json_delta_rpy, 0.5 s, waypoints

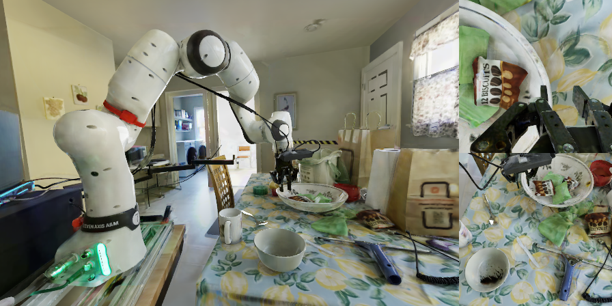R 578 326 122, 5 1 -100, -97 -22 -5, 37. Camera 292 -484 377, 5 99 -9, 100 -5 -5

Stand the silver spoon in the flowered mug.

{"arm": {"position": {"x": -133.4, "y": -8.2, "z": -3.1}, "rotation": {"roll": 0.2, "pitch": 2.1, "yaw": 5.1}}}
